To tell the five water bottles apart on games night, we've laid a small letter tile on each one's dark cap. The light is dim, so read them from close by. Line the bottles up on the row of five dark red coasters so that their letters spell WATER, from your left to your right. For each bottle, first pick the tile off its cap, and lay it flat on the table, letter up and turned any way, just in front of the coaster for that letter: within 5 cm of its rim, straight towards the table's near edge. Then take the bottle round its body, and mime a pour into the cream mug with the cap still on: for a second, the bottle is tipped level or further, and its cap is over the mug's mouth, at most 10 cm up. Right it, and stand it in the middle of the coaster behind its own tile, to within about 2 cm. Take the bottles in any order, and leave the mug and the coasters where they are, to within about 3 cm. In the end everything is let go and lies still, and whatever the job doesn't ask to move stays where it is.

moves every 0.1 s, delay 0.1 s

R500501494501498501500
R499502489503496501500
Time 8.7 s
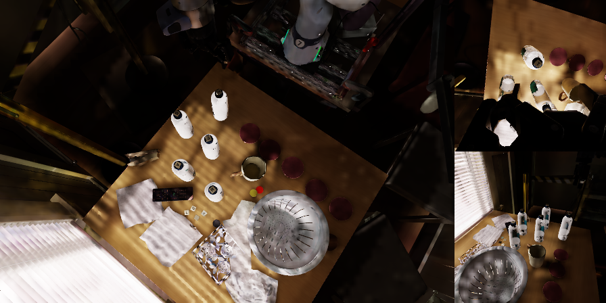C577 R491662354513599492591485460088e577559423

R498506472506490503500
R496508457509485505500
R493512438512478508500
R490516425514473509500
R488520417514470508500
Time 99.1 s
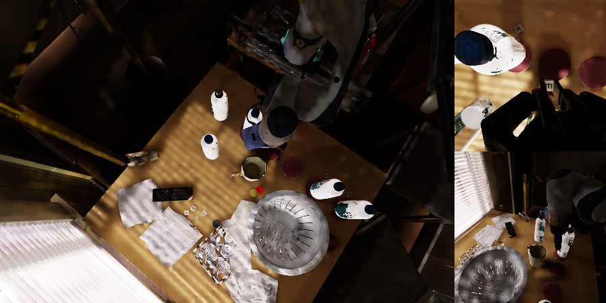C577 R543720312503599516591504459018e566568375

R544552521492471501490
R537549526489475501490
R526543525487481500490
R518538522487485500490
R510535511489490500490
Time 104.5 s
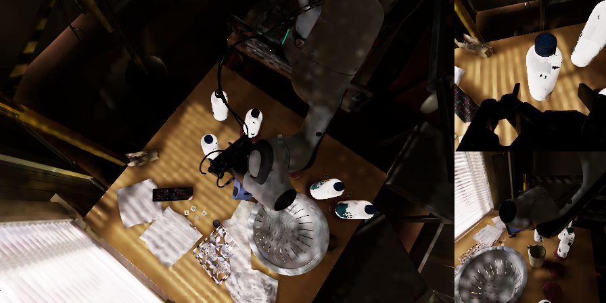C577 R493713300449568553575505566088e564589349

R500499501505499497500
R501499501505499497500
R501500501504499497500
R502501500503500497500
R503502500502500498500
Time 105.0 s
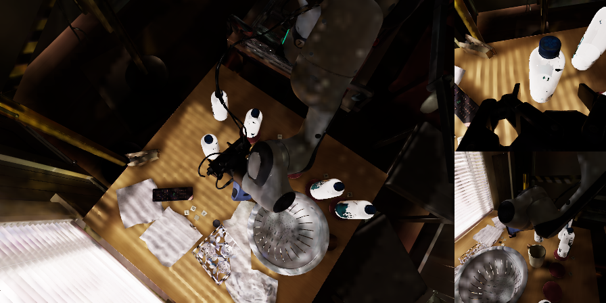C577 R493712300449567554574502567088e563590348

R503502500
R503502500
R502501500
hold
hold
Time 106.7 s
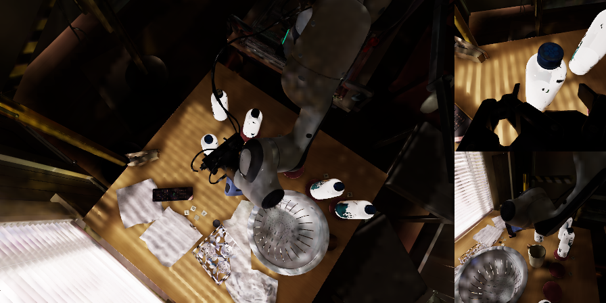C577 R488716307453567558577498564088e560591348

R480514518499496501500
R486509511499496501460
R491506506498496501460
R494503502498496502460
R495502500498496502460
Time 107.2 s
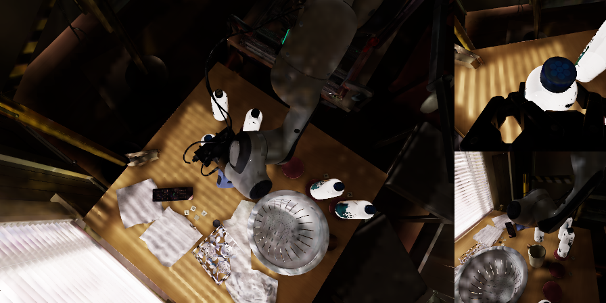C577 R484719312454567558577498564065e558592349

R496501500499496502460
R497501499499496502460
R498493499499497501460
R499486498498497501460
R501468498499498497490
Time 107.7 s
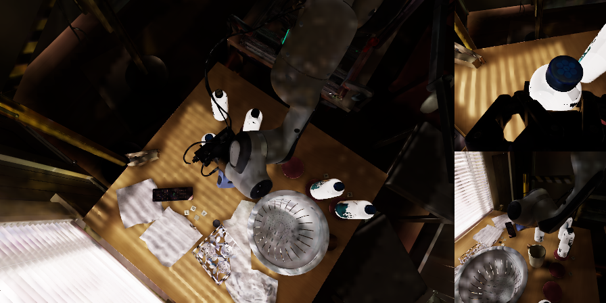C577 R483719311453567558576498564061e558590350

R503450499499498493490
R510435500499499483490
R518427503499500473490
R526431503497500465490
R530437501495499461490
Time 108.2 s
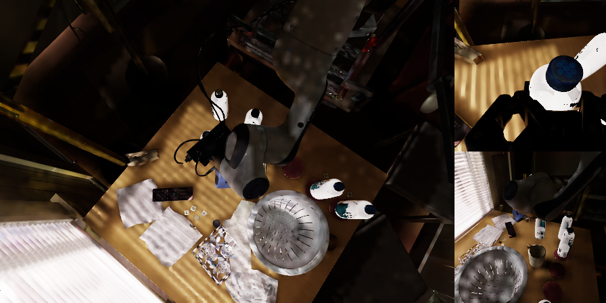C577 R486705310464574557574485566061e557584355

R538451496493497459490
R544463492492496458490
R551480485490496457490
R556492479489495456490
R559505475488495456490
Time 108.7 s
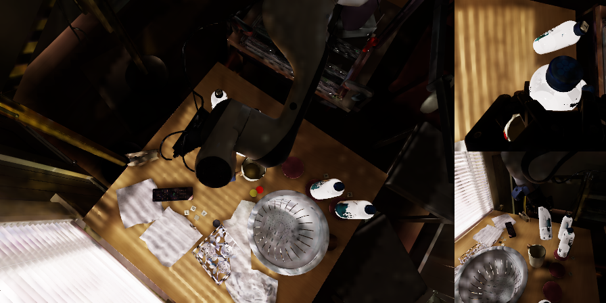C577 R503690307512588546553455572061e552578365

R560513472488496457490
R560522469487496458490
R560528467487497458490
R559530467487497458490
R558530467486498459490
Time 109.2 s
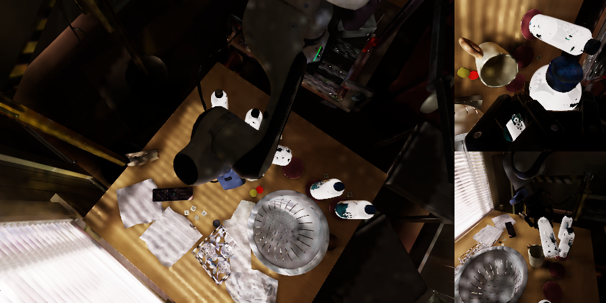C577 R528698297555576533523448582061e545585362

R551526470487499463490
R544522473488500468490
R531513479491500476490
R521506484493500482490
R511498489496500489490
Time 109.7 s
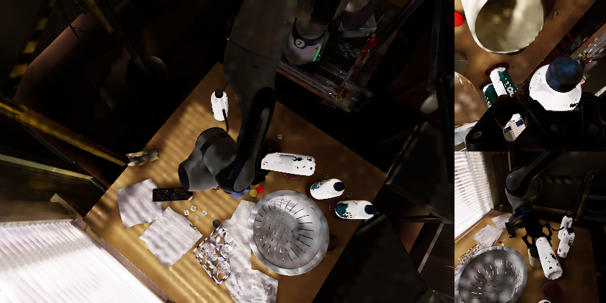C577 R544709289579556524504455589061e536596356

R505493493498500493490
R502491495499500495490
R501491497499500496490
R501493498500500497490
R502494498500500497490
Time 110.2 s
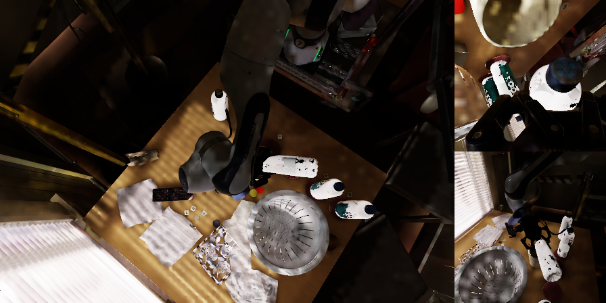C577 R545708288581553523502457590061e534599355

R501495499
R501498499
hold
hold
hold
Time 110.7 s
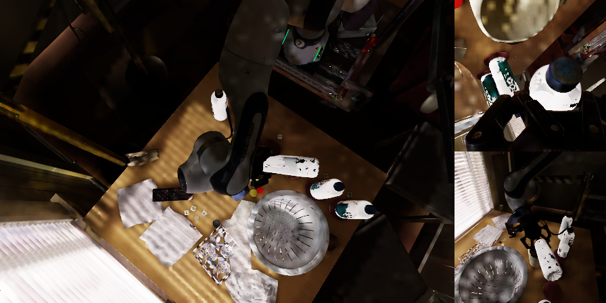C577 R546707288583551523501457590061e534600355

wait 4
R499498502502500503490
R499498505504500506490
R498495511509499516490
R497493518515499525490
R497490524519498537490
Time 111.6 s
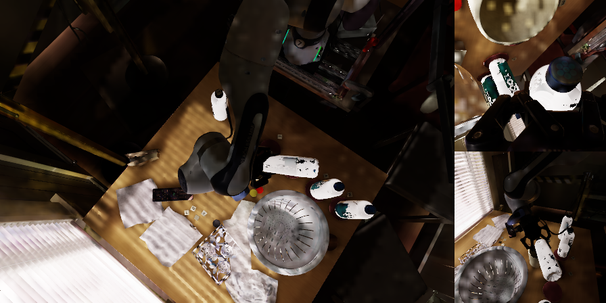C577 R545707288581553525503454589061e536599355

R499488529520498546490
R501487532519498551490
R501486535517498552490
R501488536514499552490
R499490536512499551490
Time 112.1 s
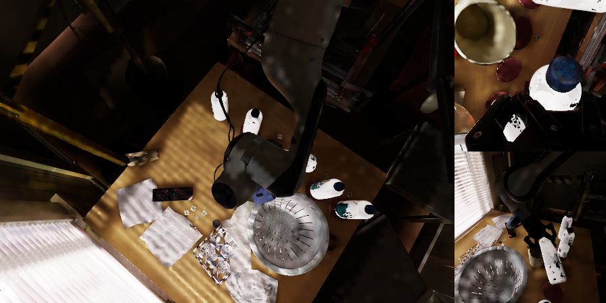C577 R546704295541578547530440574061e553585357

R497493536509499550490
R496494534506499550490
R495496532502499549490
R495497529500498549490
R494500526497497547490
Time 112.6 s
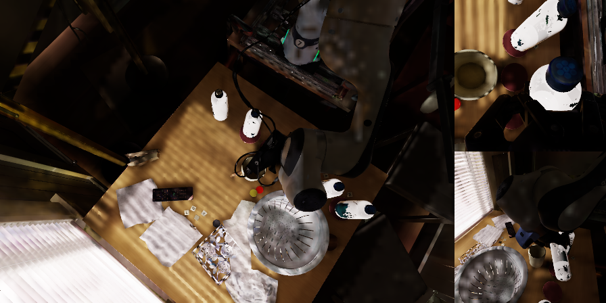C577 R547703306491580560560457567061e568577360

R493503523495496546490
R491511517492495539490
R490518512491495533490
R489525507492496522490
R490532502493497514490
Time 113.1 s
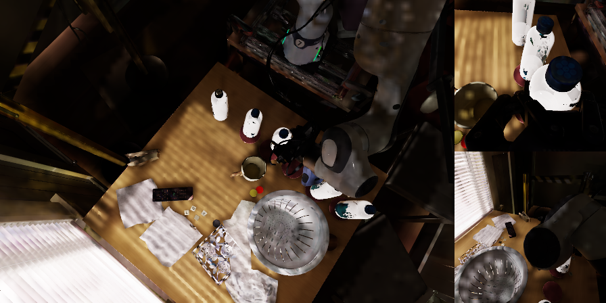C577 R547707313454568557570488570061e577577359

R490530499494498508490
R491525497495498505490
R493515496496497504490
R495507494495497503490
R496502492495497503490
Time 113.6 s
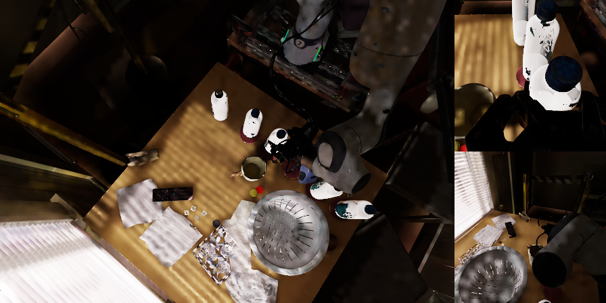C577 R546715315451566557571491570061e578580355

R496500492495497503490
R496499492495497503490
R496499493495497503490
R497499495496497503490
R498498498498498502490
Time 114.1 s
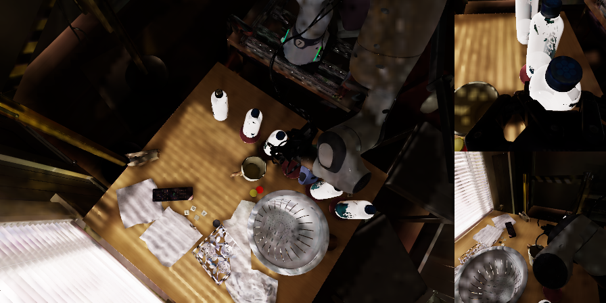C577 R545716313450567555570495571061e578580355

R499498502
R500499503
R500499503
R500498503
R500497502
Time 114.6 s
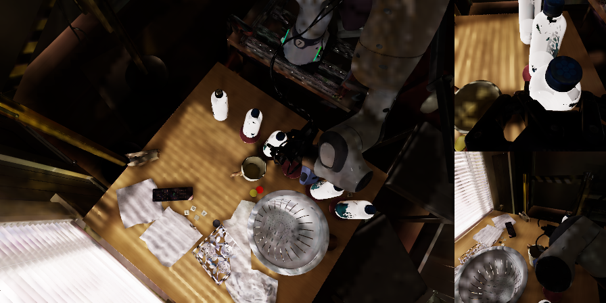C577 R545716313448566553569497572061e579580355

R500497501
hold
hold
hold
hold
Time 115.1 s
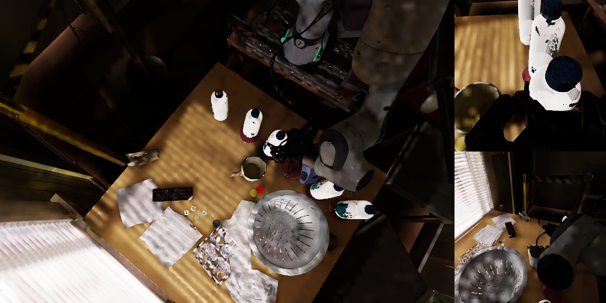C577 R545715313448567553569497572061e579580356

hold
R500505500
R500509499
R500511499
R499511499
R499511499500500500527
R499511498500500500527
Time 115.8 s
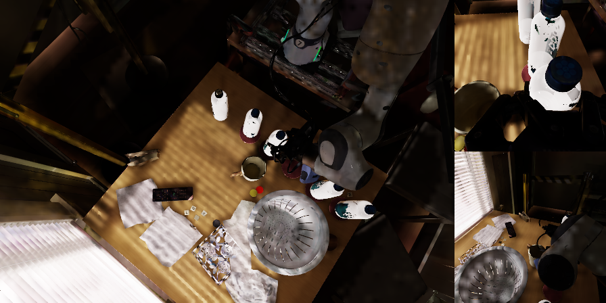C577 R545716313448567553569497572061e579580356

R499509498500501500527
R499507498500501500520
R503499494500501500510
R508491489
R519483478
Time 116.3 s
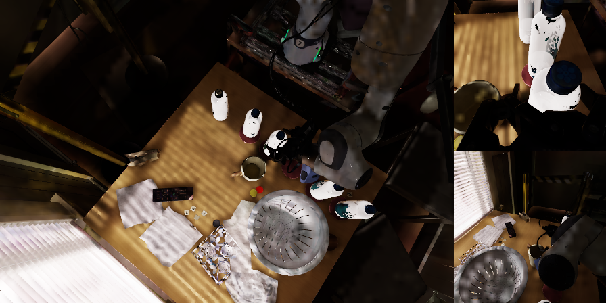C577 R545716313448568552569497573088e579579356

R530475468
R533469469501503498500
R532467474501505495500
R513461489498508490500
R495456502496510485500
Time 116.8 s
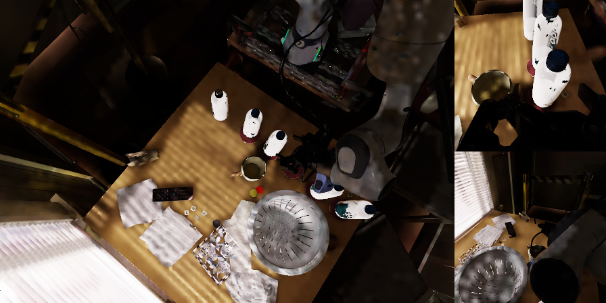C577 R553705302449570550570500572088e579576360

R471454521493512481500
R454454536490514478500
R443463550486514477500
R441473557482514478500
R442483562480513480484
